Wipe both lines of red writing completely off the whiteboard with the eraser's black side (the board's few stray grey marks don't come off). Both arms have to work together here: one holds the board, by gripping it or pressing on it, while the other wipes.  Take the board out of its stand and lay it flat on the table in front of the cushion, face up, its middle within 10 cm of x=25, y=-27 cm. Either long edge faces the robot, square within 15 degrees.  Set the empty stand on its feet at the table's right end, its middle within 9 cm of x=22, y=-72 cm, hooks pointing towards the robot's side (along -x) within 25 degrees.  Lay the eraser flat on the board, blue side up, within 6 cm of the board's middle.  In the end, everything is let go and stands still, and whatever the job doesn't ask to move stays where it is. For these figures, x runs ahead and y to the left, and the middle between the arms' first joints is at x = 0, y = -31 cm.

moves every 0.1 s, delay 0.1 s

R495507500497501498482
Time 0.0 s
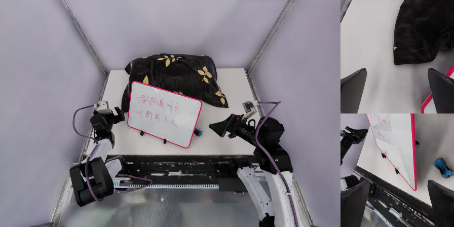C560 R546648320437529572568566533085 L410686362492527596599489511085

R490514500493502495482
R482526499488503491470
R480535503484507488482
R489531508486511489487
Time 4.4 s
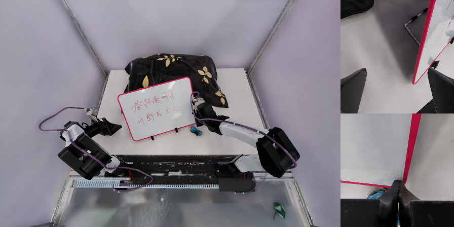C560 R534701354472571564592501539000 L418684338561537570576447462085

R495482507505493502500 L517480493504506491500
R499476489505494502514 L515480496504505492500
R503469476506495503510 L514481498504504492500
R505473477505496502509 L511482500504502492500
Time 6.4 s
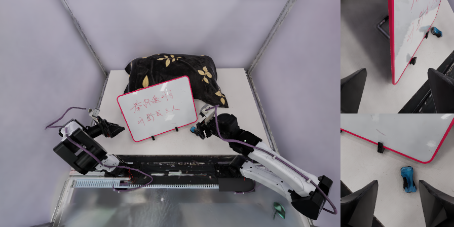C560 R531673330440550562573502569059 L426678333572527564564439453085

R498492491503495501500
R497491491503495501500
R497492493503495501500
R498494495502496500500
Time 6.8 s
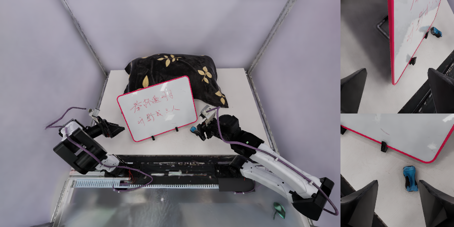C560 R531671329438549561571501571059 L426678333572527564564439453085

R498495497502497500500
R498495498502498501500
R498494498502498501500
R498494498502498501500
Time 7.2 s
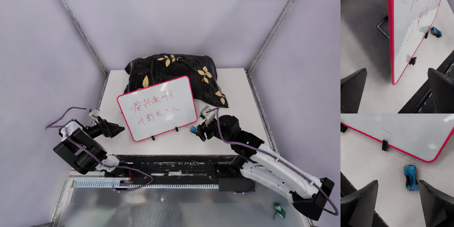C560 R531672328438549560570501571059 L426678333572527564564439453085

R498494498502498501500
R498495499
R498496500
R499497500
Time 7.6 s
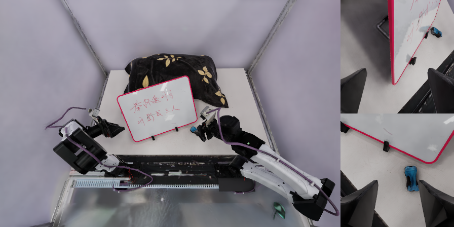C560 R531671327436548560569501572059 L426678333572527564564439453085

R499497501
R499497501
R499497501
R500497501
R500498501
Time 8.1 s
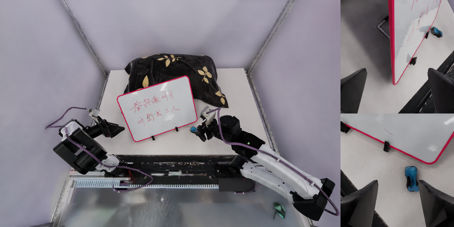C560 R531670327436548560569501573059 L426678334572527564564440453085

hold
hold
hold
L500505503500503499500
L499511507500505497500
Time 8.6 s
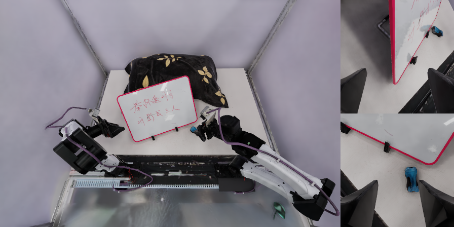C560 R531670327436548560569501573059 L426679333572527564564440453085

L506513513501510495489
L514511517503513495489
L523501518507514495482
L526493519509512495489
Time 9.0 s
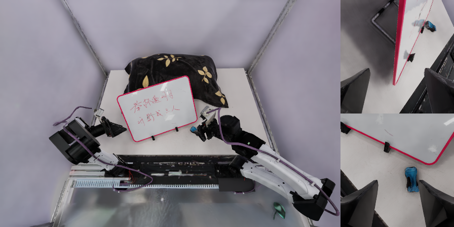C560 R531670327436548560568501573059 L429685335581524554554433450074

L521489517509507495492
L518487517509505495490
L514487516508503494491
L514488515507503494494
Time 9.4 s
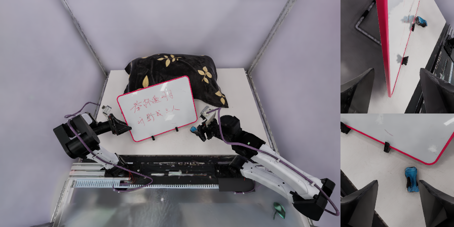C560 R531670327436548560568501573059 L437685337588519544545433441060

L512489515506502495500
L510488514506501495500
L508488513506501496500
L507488512505500495500
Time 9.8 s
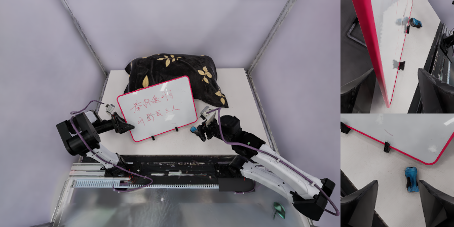C560 R531670327436548560568501573059 L441684338590515540539433437057

L507489512504501495500
L508489512504501495500
L505489511504500496500
L503489509504499497500
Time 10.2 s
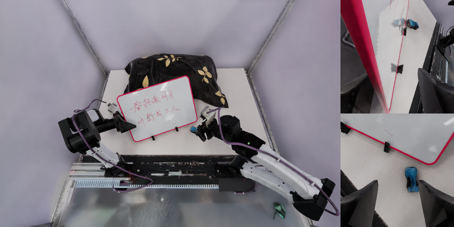C560 R531670327436548560568501573059 L444684339592512538535432436057

L500489509504498498500
L500490509504498498500
L500490509503498498500
L500490508503498498500
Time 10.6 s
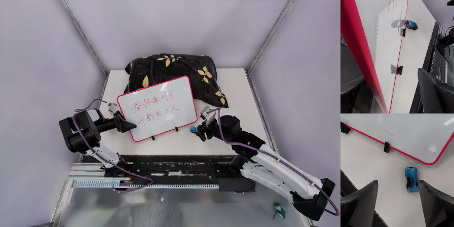C560 R531670327436548560568501573059 L444684340592511538535432435057

L500490507503498498500
L499492505503499499500
L500494503
L500496501
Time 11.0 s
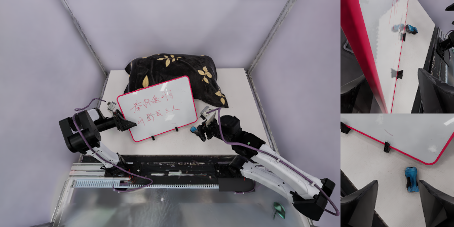C560 R531670327436548560568501573059 L444682342591509539535433434057

L501498498
L501499498
L501500498
hold
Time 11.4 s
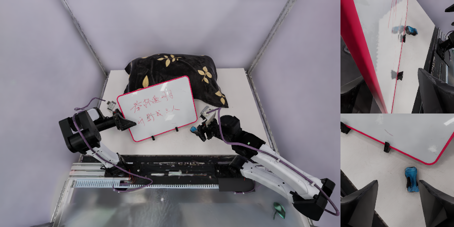C560 R530670327436548560568501573059 L444681342591509539535433434057

hold
hold
hold
L500501499500500500460
L500501499500500500460
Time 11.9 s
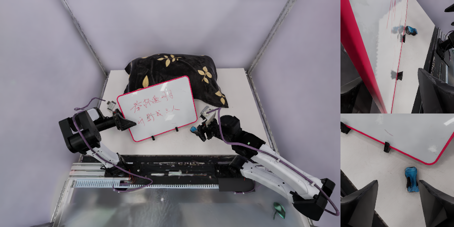C560 R530670327436548560568501573059 L444681342591509539535434434051

L500501499499500500460
L500501499499500500482
L500501499499500500489
L499503499
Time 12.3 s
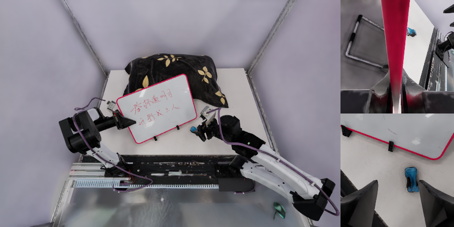C560 R530670327436548560568501573059 L445680342591507540534434433004

L498506498
L499506498
L499505498
L500504496
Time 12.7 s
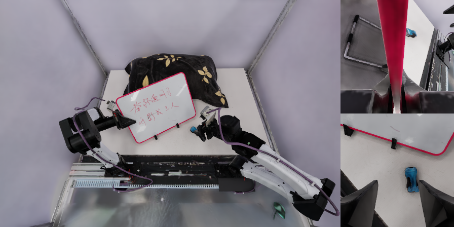C560 R530670327436548560568501573059 L445680342591507540534434433003

L500503495
L501501493
L502499491
L502499491
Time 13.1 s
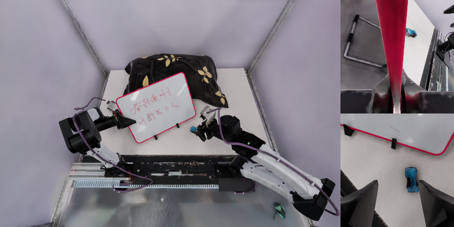C560 R530670327436548560568501573059 L444680342591507540534434433003

L502499491
L501495494
L500491497
L498482501
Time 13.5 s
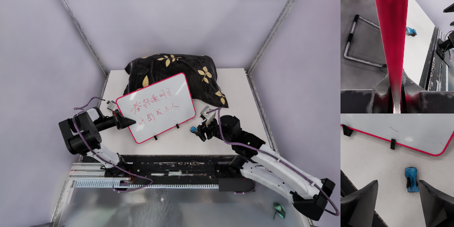C560 R530670327436548560568501573059 L445680342592508539535435433003

L497474505
L495466510
L495461513499499497498
L495450515500496495498
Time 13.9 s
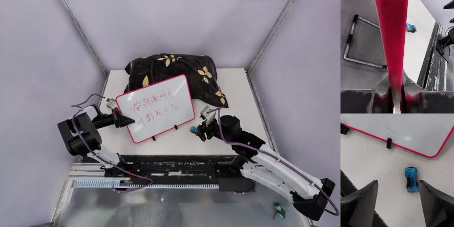C560 R530670327436548560568501573059 L443677342592514536536435433003

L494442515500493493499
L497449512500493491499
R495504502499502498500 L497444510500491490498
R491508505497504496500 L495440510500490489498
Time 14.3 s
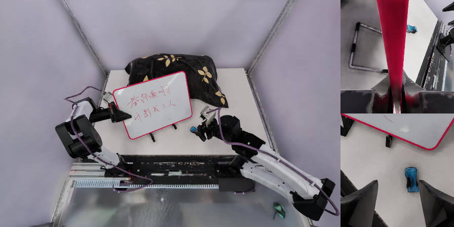C560 R530670327436548560568501573059 L441668345592518536539437432003

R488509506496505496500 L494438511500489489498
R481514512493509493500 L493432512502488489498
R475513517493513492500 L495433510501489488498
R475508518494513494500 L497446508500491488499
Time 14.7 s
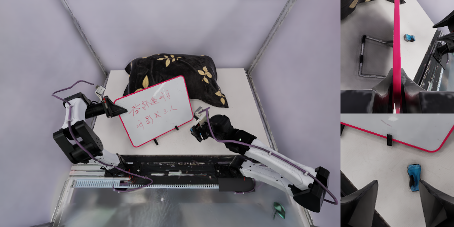C560 R526676328441557557569500572059 L438656347589518542543436436003

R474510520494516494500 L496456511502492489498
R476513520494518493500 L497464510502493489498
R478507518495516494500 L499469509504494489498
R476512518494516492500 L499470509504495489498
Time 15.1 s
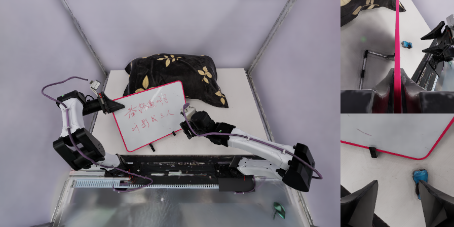C560 R517683333453568557576498565059 L437649349586519548547435441003

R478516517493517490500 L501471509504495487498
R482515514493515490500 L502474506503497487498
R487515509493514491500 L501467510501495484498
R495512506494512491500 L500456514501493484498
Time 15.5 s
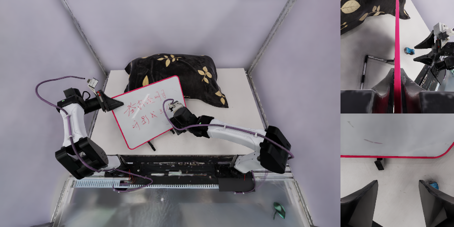C560 R507688338465575556583496556059 L436646351582518555551434445003

R499506504497510494500 L501459511502495485498
R502503501498507495500 L501453511503496486498
R508502497499505496500 L501455511503497488498
R508500497500504496500 L502460510502498490498
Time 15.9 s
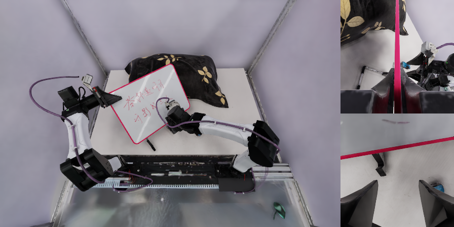C560 R505690340471578555586496551059 L435639356576511565551428452003

R507499498500503496500 L502467507501499492498
R506499498500503496500 L503473504501500494498
R505498499500503497500 L505477502502501495498
R503499500 L506479502502501497498
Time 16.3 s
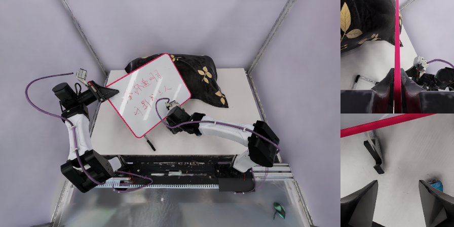C560 R506690339474579556587494549059 L433632360572507569548423458003

R503501500 L506479502503500498498
R502501500 L505481501504501499498
L505481501505501499498
L505481501505501500498
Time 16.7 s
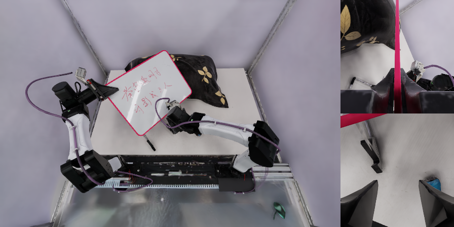C560 R507690339476579556588493548059 L433631361569506572547420462003

L505483501505501500498
L505484500505501500498
L505484499506502501498
L506485498506503501498
